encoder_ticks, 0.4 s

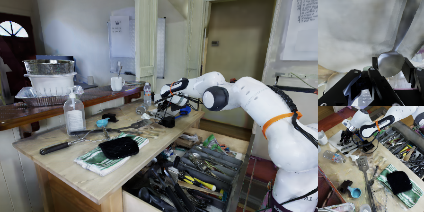R joints -23 64 -1 -53 29 155 -39, 868 -356 28, 67 -8 -74, 11 99 0, 41. Camera 15 626 464, 64 -71 -30, -74 -67 2
1792,2772,2033,1449,2383,3812,1605,41

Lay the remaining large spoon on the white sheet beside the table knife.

1784,2789,2048,1465,2390,3829,1587,1
